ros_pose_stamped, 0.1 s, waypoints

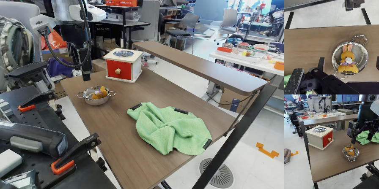R 445 110 122, 0 1 -100, 14 99 1, 88. Camera 263 -374 355, 58 62 -53, 74 -67 4
pose: {position: {x: 0.4446, y: 0.1095, z: 0.1219}, orientation: {x: 0.069, y: 0.998, z: 0.006, w: 0.000}}
gripper: {position: 0.0884}

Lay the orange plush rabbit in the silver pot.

pose: {position: {x: 0.4355, y: 0.1053, z: 0.1284}, orientation: {x: 0.067, y: 0.998, z: 0.002, w: 0.002}}
